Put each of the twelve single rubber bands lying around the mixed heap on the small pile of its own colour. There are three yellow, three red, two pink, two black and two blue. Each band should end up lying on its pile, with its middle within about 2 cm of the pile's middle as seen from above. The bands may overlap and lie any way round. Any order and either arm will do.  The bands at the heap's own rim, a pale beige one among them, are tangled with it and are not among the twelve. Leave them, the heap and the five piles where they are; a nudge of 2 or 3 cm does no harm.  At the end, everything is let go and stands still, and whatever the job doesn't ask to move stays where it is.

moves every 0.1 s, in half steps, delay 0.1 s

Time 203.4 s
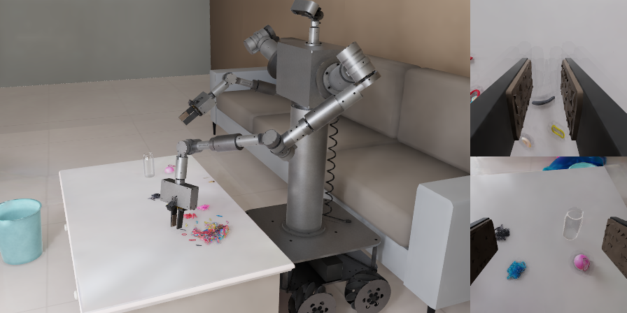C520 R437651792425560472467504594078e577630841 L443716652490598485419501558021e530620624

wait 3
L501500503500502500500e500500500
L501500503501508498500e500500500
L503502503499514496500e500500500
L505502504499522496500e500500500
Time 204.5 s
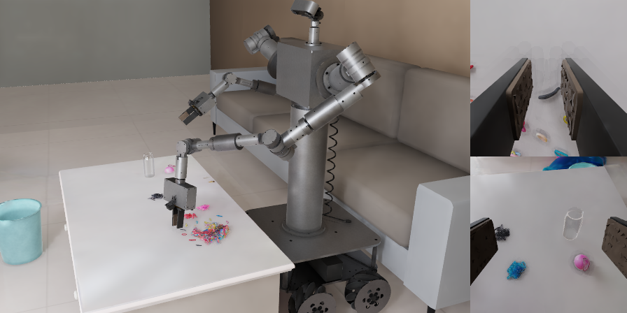C520 R437651792425560472467504594078e577630841 L444716654491599488437504578021e530620624

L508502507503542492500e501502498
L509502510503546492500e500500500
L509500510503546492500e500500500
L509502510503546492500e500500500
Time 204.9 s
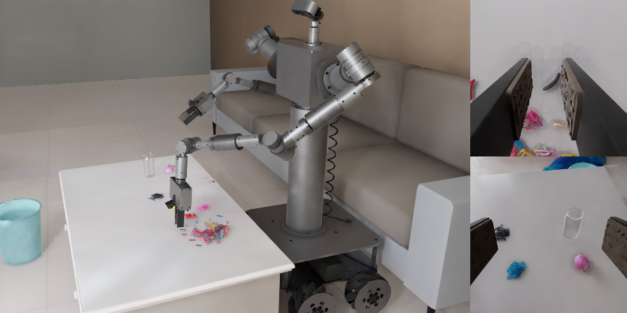C520 R437651792425560472467504594078e577630841 L446716656494599492467505594021e530621624

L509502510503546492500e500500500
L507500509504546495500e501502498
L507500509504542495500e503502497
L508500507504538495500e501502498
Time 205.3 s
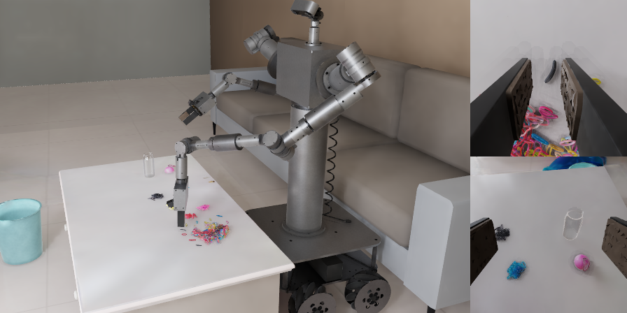C520 R437651792425560472467504594078e577630841 L448716658496600496501504600021e531621623

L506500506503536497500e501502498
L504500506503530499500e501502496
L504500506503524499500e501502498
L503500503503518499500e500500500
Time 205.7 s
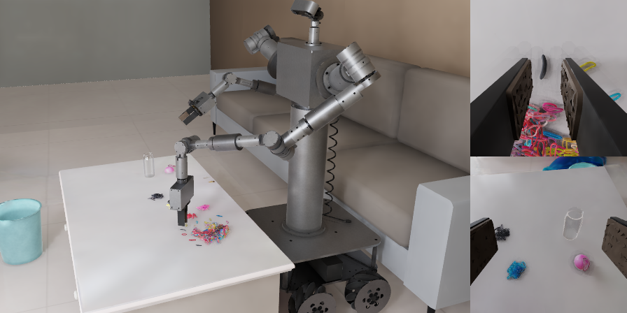C520 R437651792425560472467504594078e577630841 L449716659498600499526502597021e531621623

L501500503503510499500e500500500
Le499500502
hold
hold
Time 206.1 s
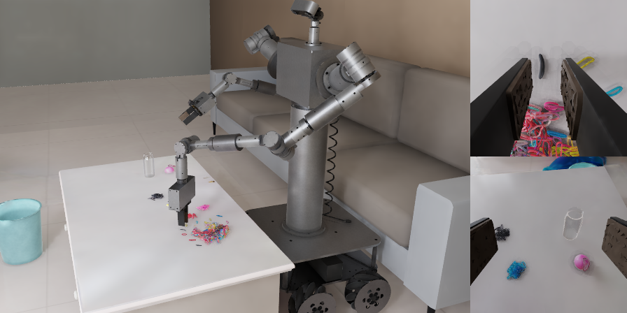C520 R437651792425560472467504594078e577630841 L449716660499600500532500595021e531621623

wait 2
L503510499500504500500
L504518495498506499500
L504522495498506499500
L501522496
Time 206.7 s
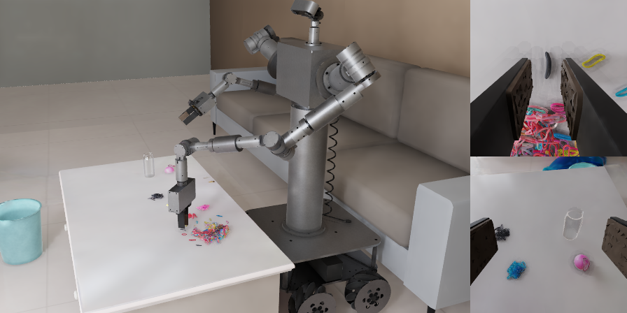C520 R437651792425560472467504594078e577630841 L449718658499600499534501594021e531621623

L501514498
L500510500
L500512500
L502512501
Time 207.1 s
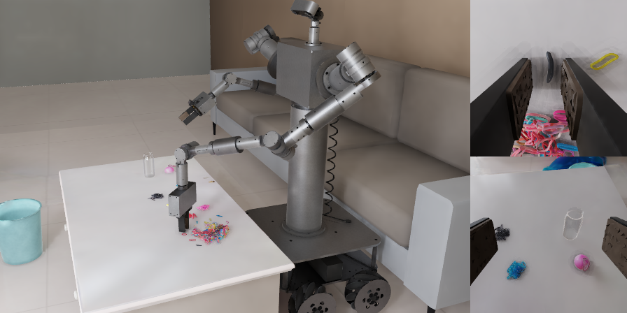C520 R437651792425560472467504594078e577630841 L450722657499600499535501594021e531621624

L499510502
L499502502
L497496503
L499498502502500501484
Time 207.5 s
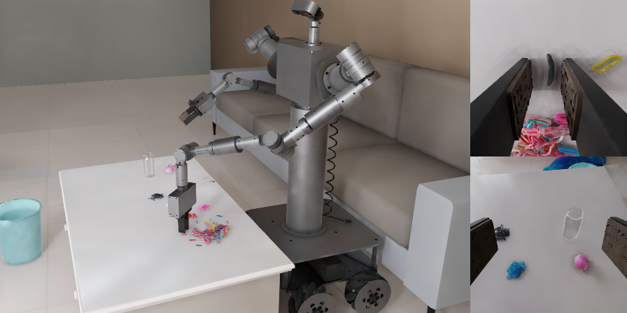C520 R437651792425560472467504594078e577630841 L450722657499600499536501593021e531621625

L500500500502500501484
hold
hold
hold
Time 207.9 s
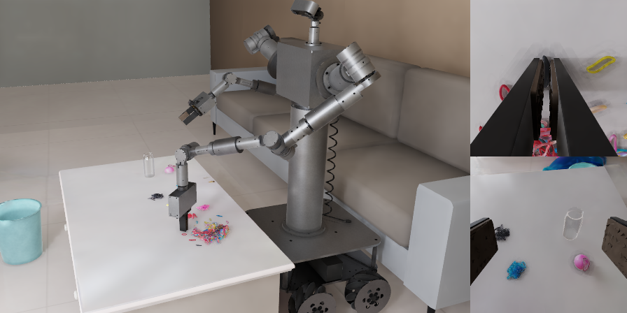C520 R437651792425560472467504594078e577630841 L450722658499600500536500593004e531622625

hold
L499490502
L500478500
L501474498
L501476498
L500476500
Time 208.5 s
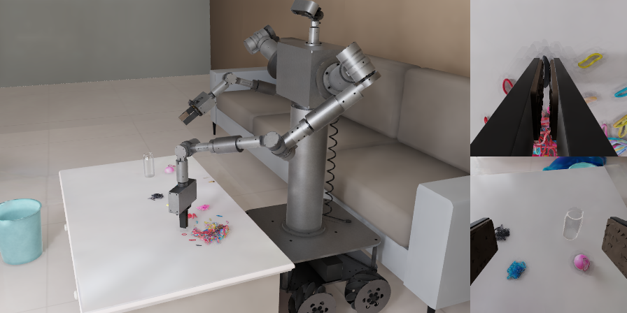C520 R437651792425560472467504594078e577630841 L450718659499600500536500593004e531622623

L498476499
L499486497
L500496500
hold
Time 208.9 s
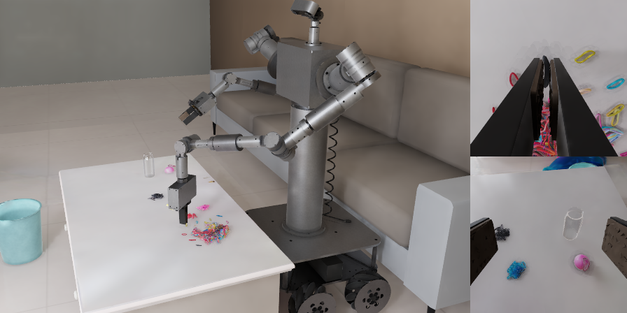C520 R437651792425560472467504594078e577630841 L450715659499600500536500593004e531622622

hold
L516502521498504499500e506506506
L554504579498514499500e520520520
L600504641499524497500e536536536
L633500674501528496500e544540548
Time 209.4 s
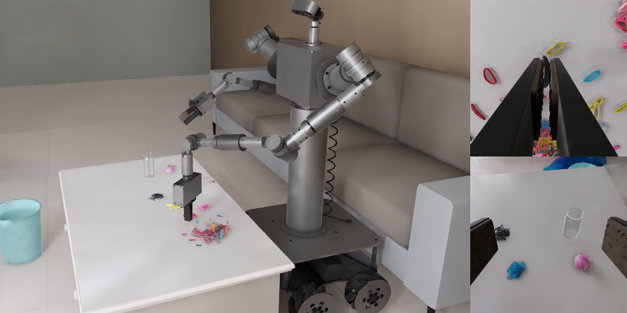C520 R437651792425560472467504594078e577630841 L457715669499600499542501591004e534624624

L631492660503526497500e543536545
L593490606503518499500e531524531
L541496545500508500500e514510514
L508500507
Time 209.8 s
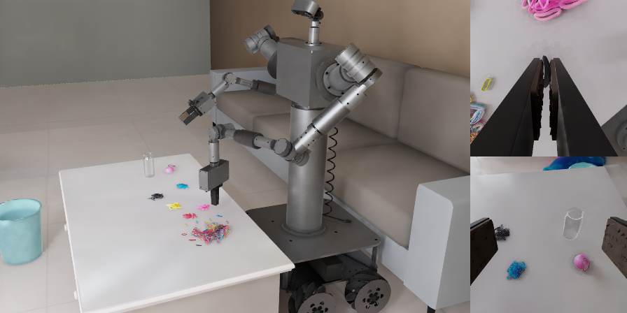C520 R437651792425560472467504594078e577630841 L479713698500600501556499583004e541630632

hold
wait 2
L500512500
L500522500
L500524500
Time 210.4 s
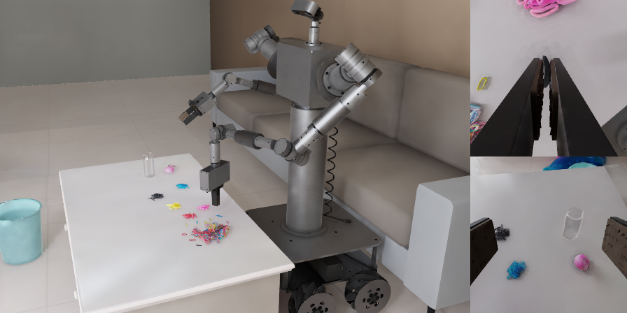C520 R437651792425560472467504594078e577630841 L479715697500600500555500583004e542630632

L500524500
L500524500
L500524500e491494497
L500514500e488492491
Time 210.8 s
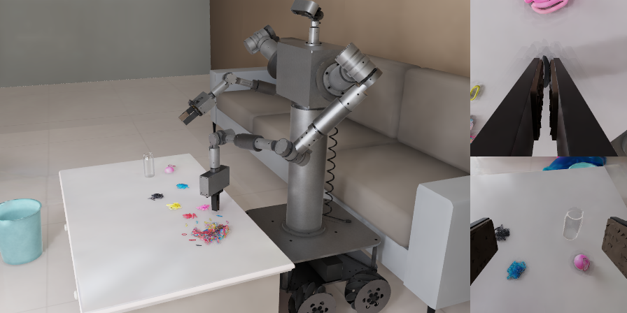C520 R437651792425560472467504594078e577630841 L479720697501600500555499583004e542631633

L498508499
L498508499
L500506500502500501514
L500502500502500501514
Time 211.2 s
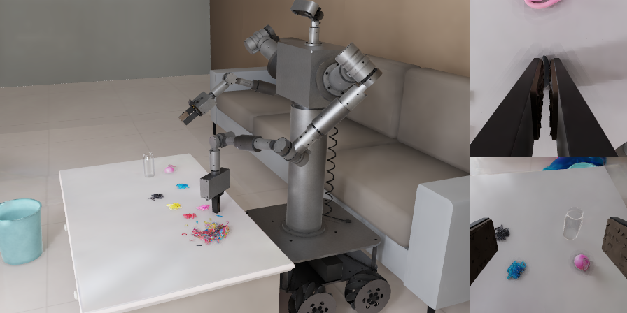C520 R437651792425560472467504594078e577630841 L479722697501600500555499583008e541630633

L500500500501500498506
hold
hold
hold
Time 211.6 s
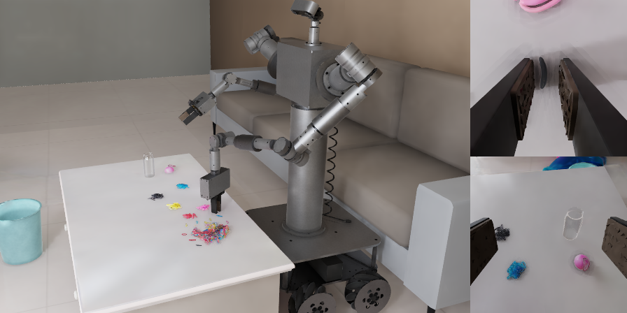C520 R437651792425560472467504594078e577630841 L479722698501600501556499583017e541630633

L500490500
L500480500
L500476500
L500476500
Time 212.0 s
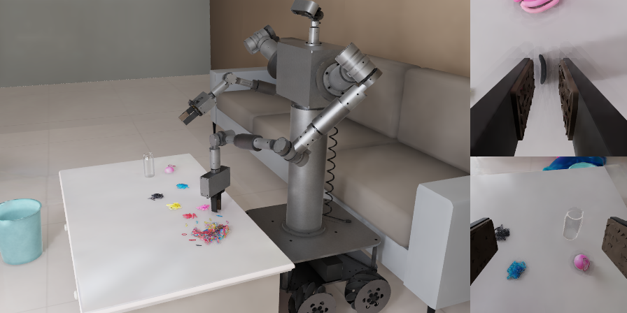C520 R437651792425560472467504594078e577630841 L480720698501600501556499583017e540630632

L500476500e486490486
L500476500e484488486
L498476499
L498476499
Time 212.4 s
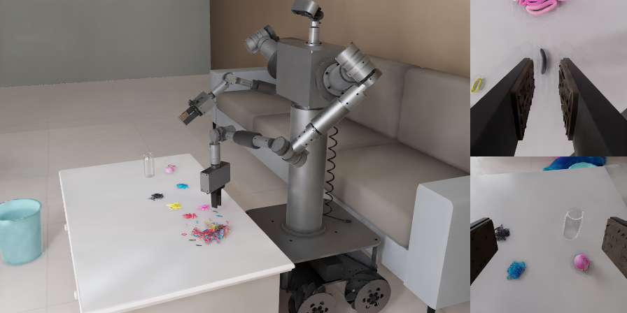C520 R437651792425560472467504594078e577630841 L480715697501600501556498583017e539628630

L498486499
L498496499
hold
hold
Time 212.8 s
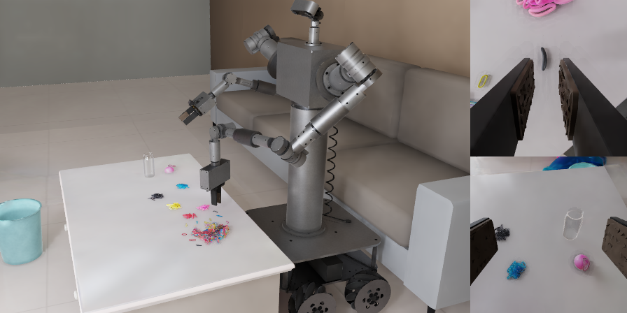C520 R437651792425560472467504594078e577630841 L480713697501600501556498583017e538628628

L483502470500488500500e501502485
L444508390500462500500e505504451
L410512297498434499500e512506415
L407514241497418501500e519504396
L431510250497424501500e523500402
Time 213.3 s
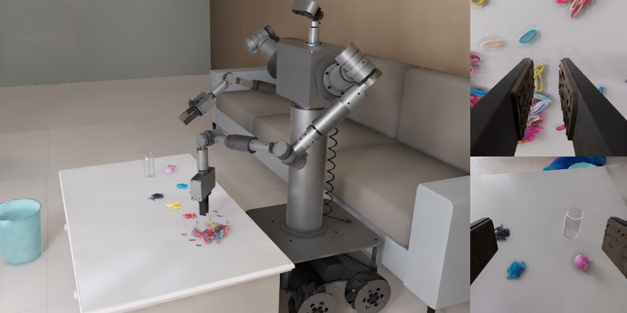C520 R437651792425560472467504594078e577630841 L466714669500600501524499597017e539628618

L464504323498450499500e517498436
L487500425498480499500e508500473
L498500489
hold
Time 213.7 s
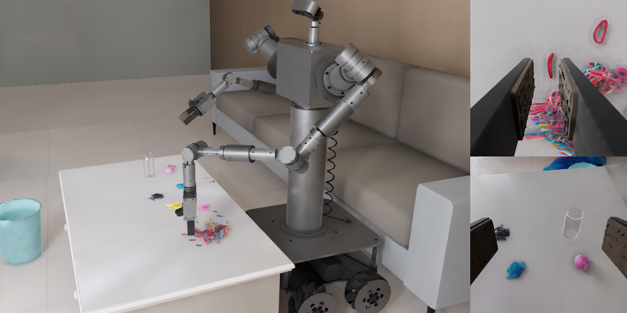C520 R437651792425560472467504594078e577630841 L459715638500600499494501600017e542628606

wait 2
L501508503
L503516503
L501520503
L499520502501500503500
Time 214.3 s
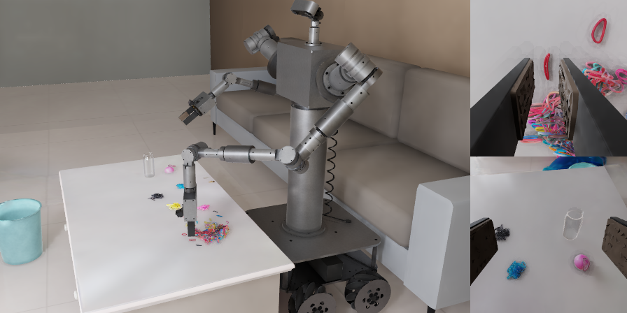C520 R437651792425560472467504594078e577630841 L459717639500600499494501600017e542628606

L502520501
L502520501
L502518501
L500516500
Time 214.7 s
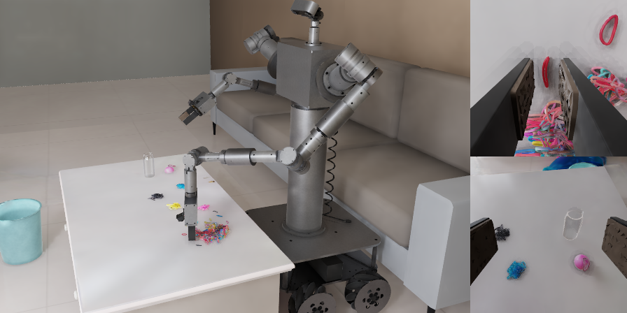C520 R437651792425560472467504594078e577630841 L459721639499600500494500600017e543629607

L500512500
L500508500
L497502501
L499498502
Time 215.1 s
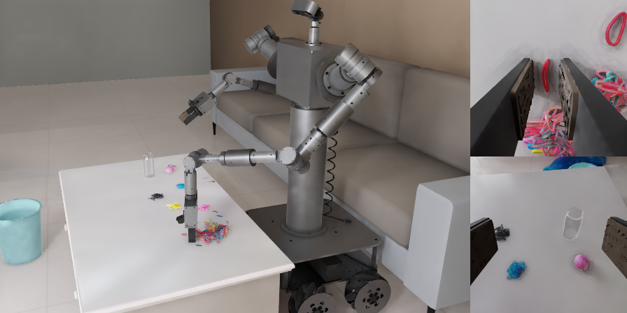C520 R437651792425560472467504594078e577630841 L459723639499600499494501600017e543629608

L499498502500500500487
L500500500500500500487
hold
hold
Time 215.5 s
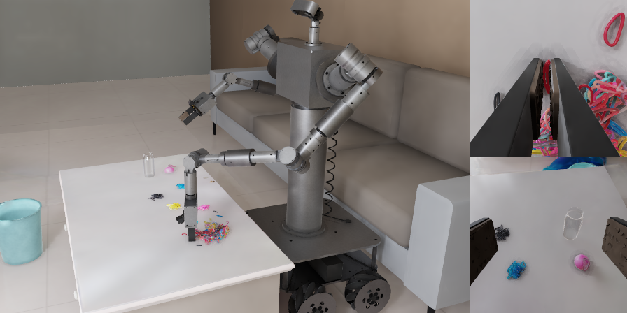C520 R437651792425560472467504594078e577630841 L459723639499600500494500600004e543629608

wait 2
L500490500500500500506
L500480500
L500474500
L500474500
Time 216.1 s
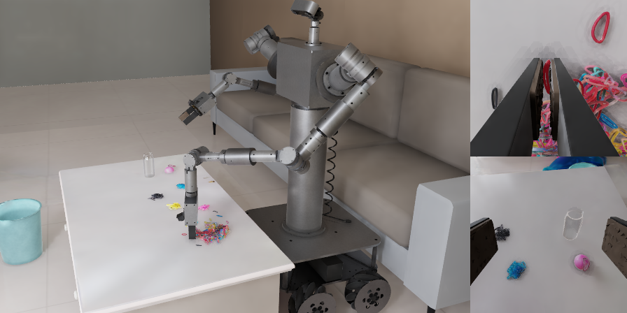C520 R437651792425560472467504594078e577630841 L459720641499600500495500600004e543629608

L498476499
L499476497
L501476498
L500474500
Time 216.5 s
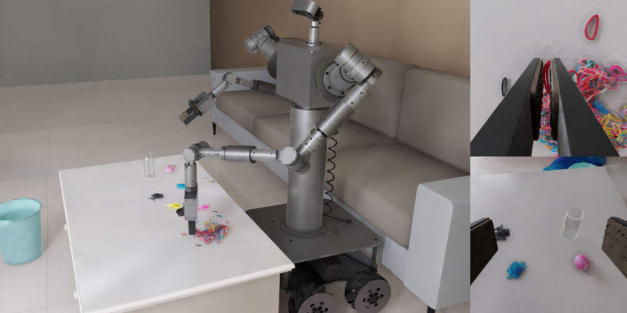C520 R437651792425560472467504594078e577630841 L460715640499600500495500600004e543629606

L500486500
L500496500
hold
hold
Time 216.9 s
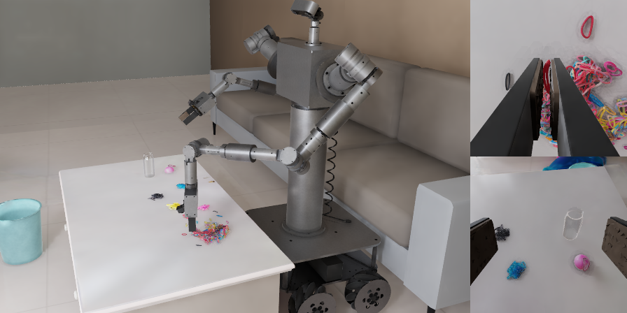C520 R437651792425560472467504594078e577630841 L460713640499600500495500600004e542628608

L485508558503510503500e483496534
L461520688507532509500e453486611
L457518787507552515500e442472672
L474502746505546515500e461472650
L493496612502520507500e485484569
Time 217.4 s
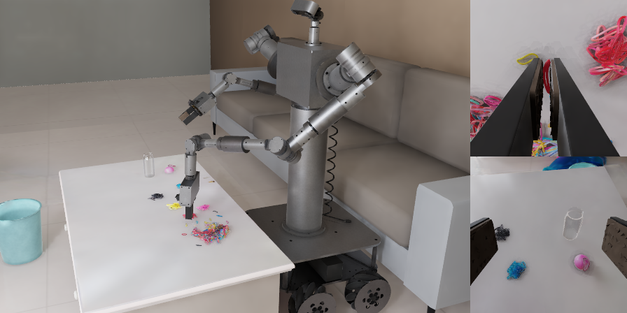C520 R437651792425560472467504594078e577630841 L453716679493600505519497598004e536626625

L496496524
hold
hold
hold
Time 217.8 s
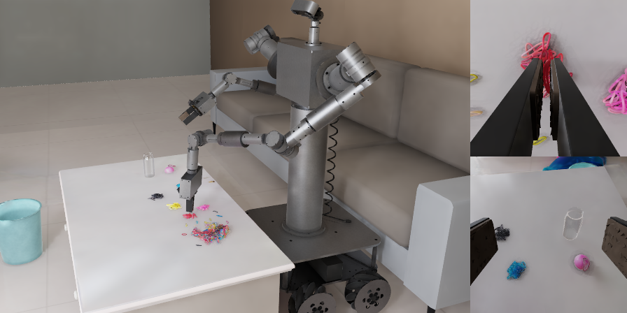C520 R437651792425560472467504594078e577630841 L453716687491599506524497597004e534624633

hold
L500504500
L501508498
L499508497
L498508499
L498506499
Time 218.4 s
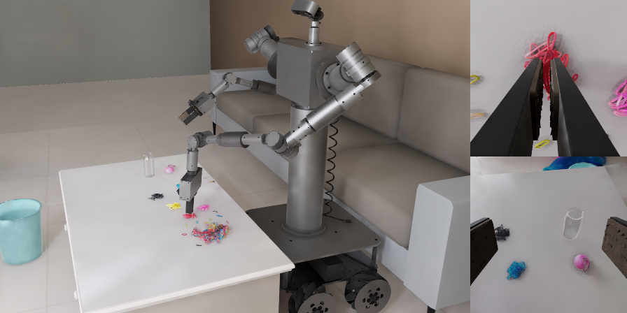C520 R437651792425560472467504594078e577630841 L453717686491599505524497597004e534624633

L500506500
L500504500
L500502500500500500517e494494494
L500500500500500500517e494494494
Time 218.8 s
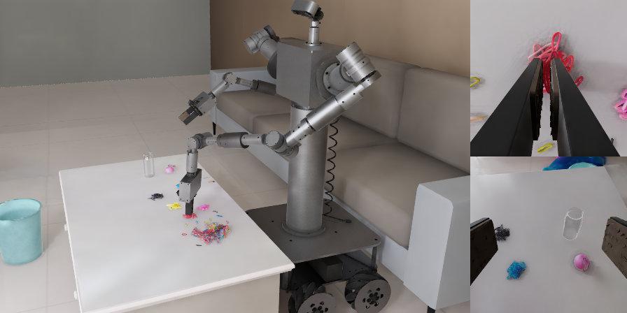C520 R437651792425560472467504594078e577630841 L453719686491599505524497597009e534624634

L498500499500500500506
hold
hold
hold
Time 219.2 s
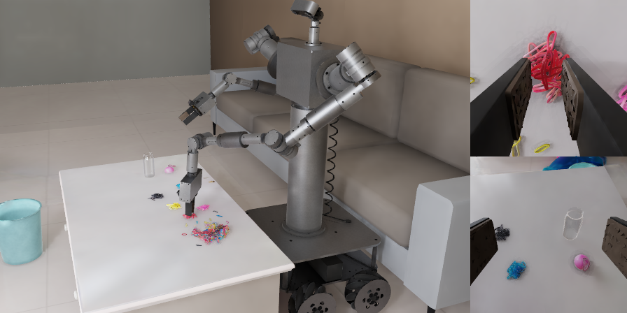C520 R437651792425560472467504594078e577630841 L453719686491599505524497597021e533623633

L500490500
L500480500
L500486500
hold
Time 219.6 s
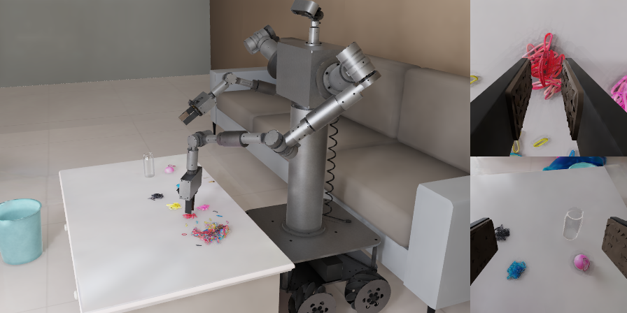C520 R437651792425560472467504594078e577630841 L453716687491599506524497597021e533623632

hold
hold
L491504424496488494500e501502468
L487504285491462484500e503504410
L493500251492456482500e507502392
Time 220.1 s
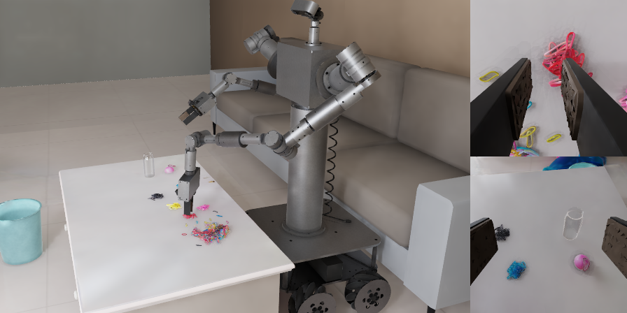C520 R437651792425560472467504594078e577630841 L451716675494600503517498599021e533623629

L501500364496476492500e507502441
L500502470
hold
hold
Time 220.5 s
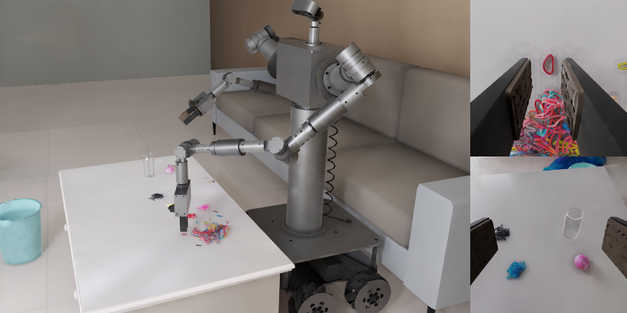C520 R437651792425560472467504594078e577630841 L451716649500600500501500600021e534624616

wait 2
L499508502498504499500
L499518504498506499500
L500522506500506500500
L501520504
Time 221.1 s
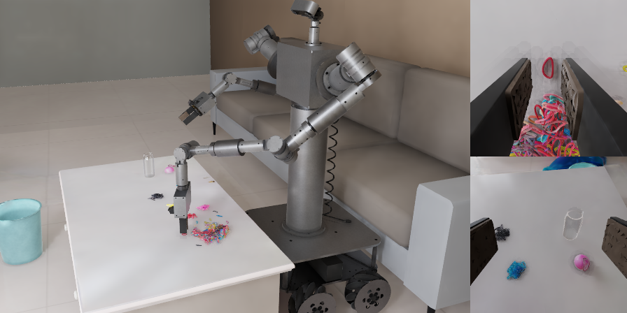C520 R437651792425560472467504594078e577630841 L451719649500600499504501600021e533623618

L500512500
L500510500
L500514500
L500512500
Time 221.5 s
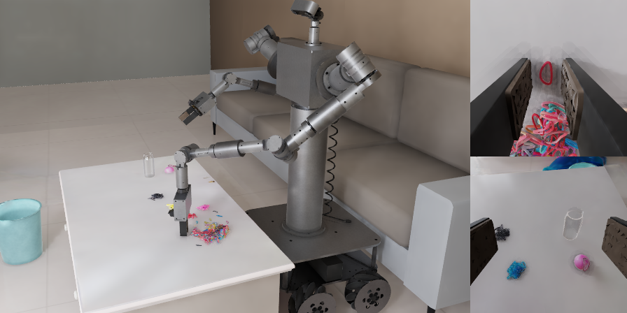C520 R437651792425560472467504594078e577630841 L451722649500600499504501600021e533623619

L500508500
L499502502
L499496502
L500498500500502500484
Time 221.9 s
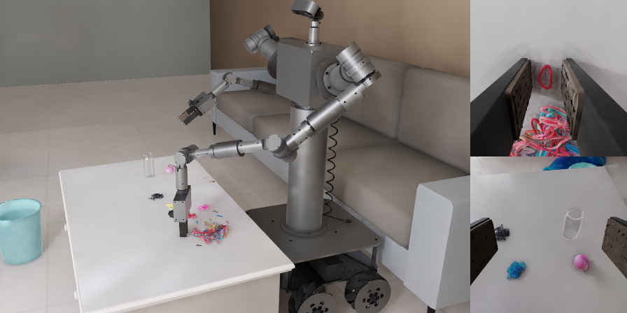C520 R437651792425560472467504594078e577630841 L451722650500600499505501600021e533623620

L500500500500502500484
hold
hold
hold
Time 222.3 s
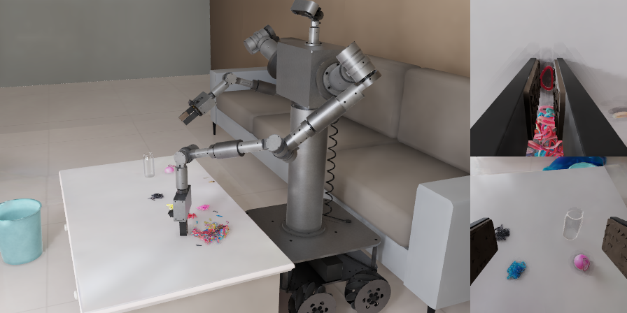C520 R437651792425560472467504594078e577630841 L450722650500600499506501600008e533623620

L500492500
L500484500
L500480500
L501480498
L501480498
